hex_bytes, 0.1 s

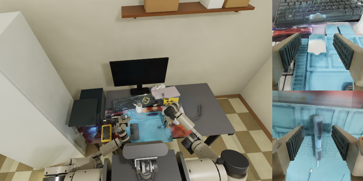R 239 1175 608, -10 99 -1, 18 1 -98, 43. L -141 1140 691, -5 58 81, 100 0 5, 49. Camera 1206, -2 75 66, 100 3 0

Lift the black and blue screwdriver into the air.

8027FD8108008008007C680080080080080080057E
